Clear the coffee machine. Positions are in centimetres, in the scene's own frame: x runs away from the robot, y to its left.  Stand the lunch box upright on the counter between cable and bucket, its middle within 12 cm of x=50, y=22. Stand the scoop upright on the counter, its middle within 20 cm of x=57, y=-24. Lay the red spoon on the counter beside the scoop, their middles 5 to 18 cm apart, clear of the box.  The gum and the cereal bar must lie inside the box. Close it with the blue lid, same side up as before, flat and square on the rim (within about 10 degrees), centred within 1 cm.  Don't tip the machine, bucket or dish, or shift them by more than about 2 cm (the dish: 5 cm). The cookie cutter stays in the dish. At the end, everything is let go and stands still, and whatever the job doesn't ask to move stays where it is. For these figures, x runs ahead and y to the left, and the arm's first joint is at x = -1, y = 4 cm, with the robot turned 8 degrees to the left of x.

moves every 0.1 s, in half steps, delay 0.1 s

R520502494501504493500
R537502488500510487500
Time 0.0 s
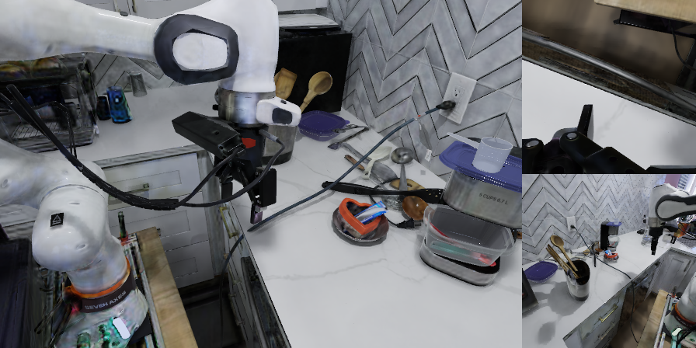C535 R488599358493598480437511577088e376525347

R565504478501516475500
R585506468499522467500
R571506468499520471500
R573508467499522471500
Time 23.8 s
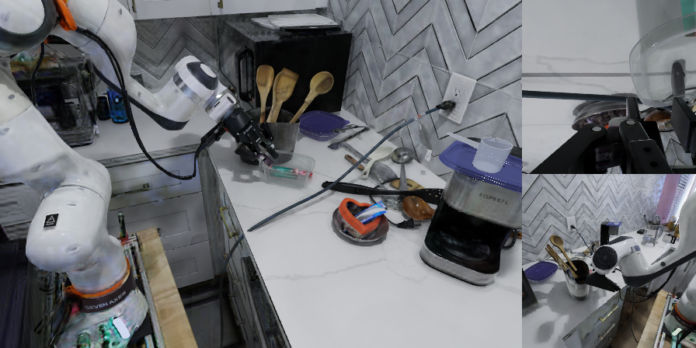C535 R507620438567568469557480579029e400518375

R527488518526504547500
R526492520525504548500
R527494522525504548500
R528496524525504548500
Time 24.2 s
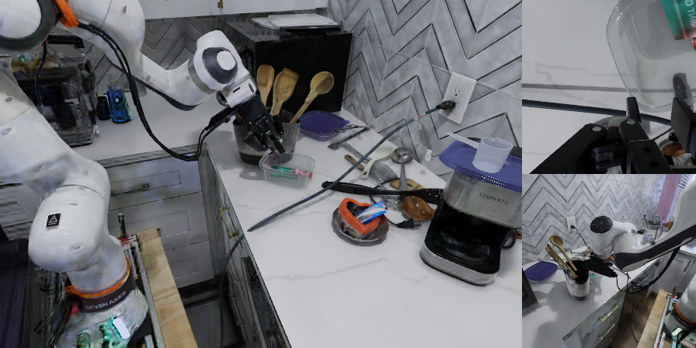C535 R511617439549584476565483574029e404517373

R527496522523506549500
R524496521523506549500
R523496522521506545500
R519498519516504537500
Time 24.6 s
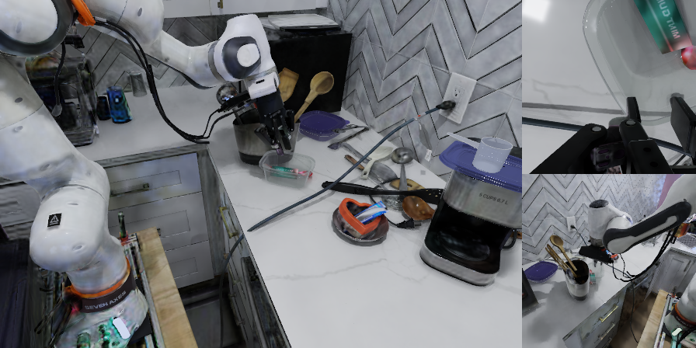C535 R515615442529595486571488570029e411517373

R515498517515502533500
R513498516514502531500
R512496514514502531500
R512496510511502526500
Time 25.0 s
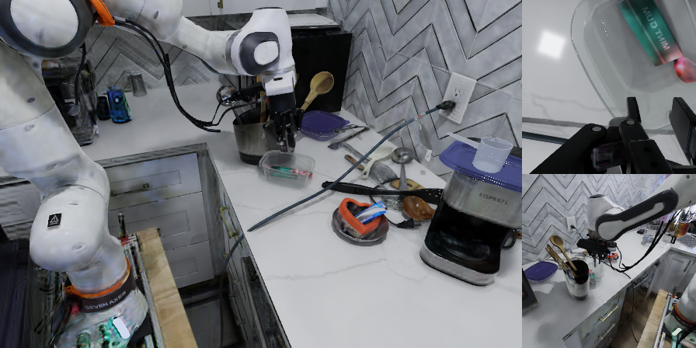C535 R517614444515599493574494567029e418517374

R514496509510502524500
R514498509510502524500
R510498506507500519500
R509500504507500514500
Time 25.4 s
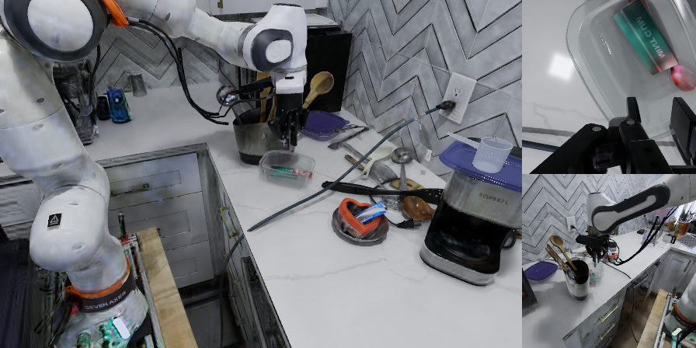C535 R518613445505600497575498566029e422518375

R505500502505500509500
R502500499504498507500
R501500497502498508500
R501500497502498508500
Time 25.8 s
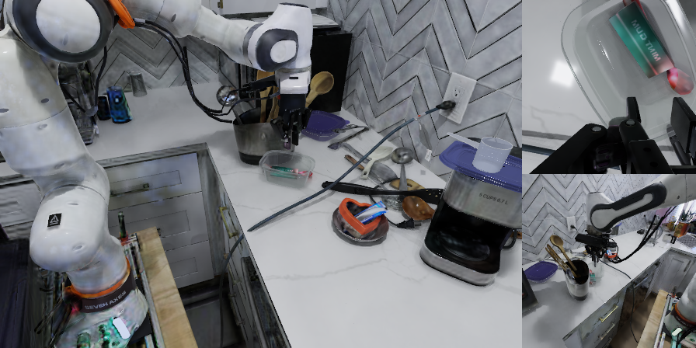C535 R519613446503600499575499566029e424518375

R503500496503500505500
R505502497
hold
hold
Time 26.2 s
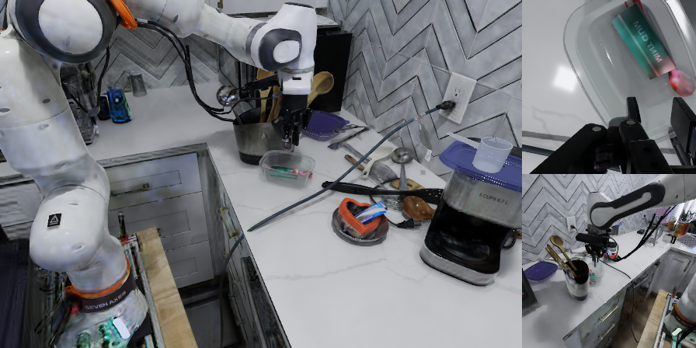C535 R519613445500600500575500566029e425518375

hold
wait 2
R488506495503492496500
R478512489506484495500
R464524478511472490500
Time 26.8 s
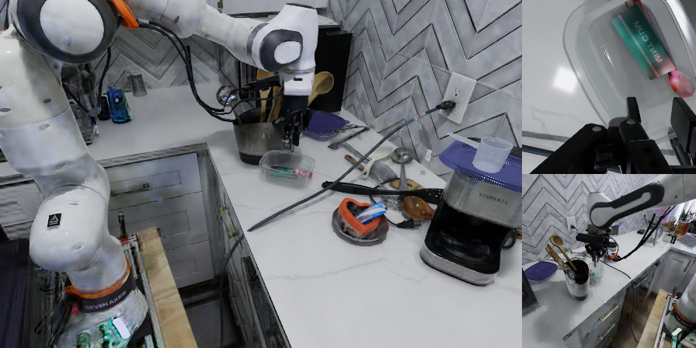C535 R519614445500600500574500567029e425518375

R453532466515464486500
R445536454517460480500
R439538446518458477500
R450526456512470480500
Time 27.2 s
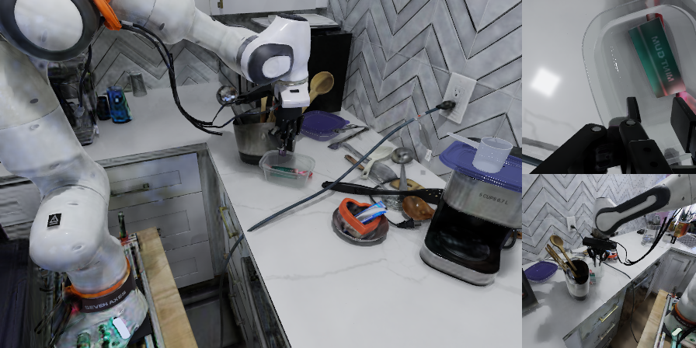C535 R514618444501600508560493579029e419517373

R453526461511474483500
R459526469511478483500
R469524475511482486500
R479528481507490487500
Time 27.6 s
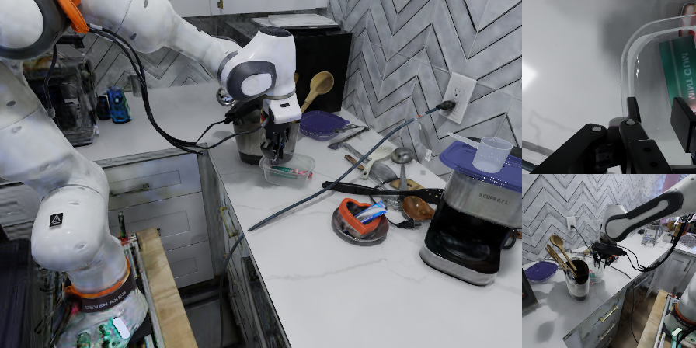C535 R508622439505599515548485586029e411516370

R486528487503494489500
R492528493503498492500
R494526496503498492500
R497524499502500495500
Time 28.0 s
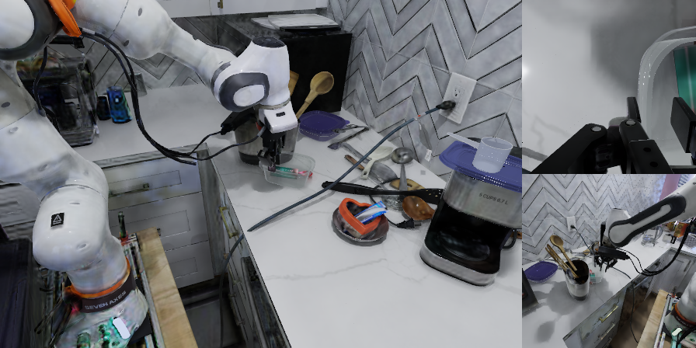C535 R507626438507598516544482588029e409516369

R500524500502500495500
R501526502
R502528504502500495500
R501522502
